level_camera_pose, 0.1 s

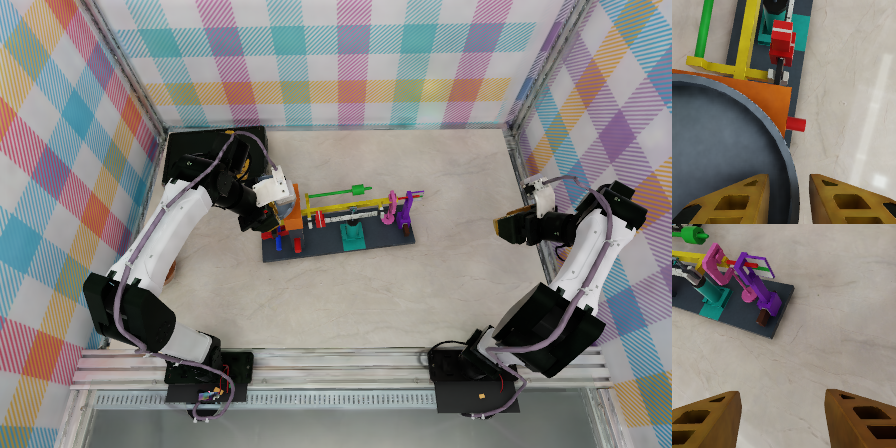R 353 719 422, -54 64 54, 82 26 51, 43. L -146 740 445, 48 87 15, 30 0 -95, 19. Camera 960, -1 87 50, 100 1 0
R588680356446564554582526551043 L463685361548587515530500405019

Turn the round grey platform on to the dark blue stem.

L462682360548587515531500405020
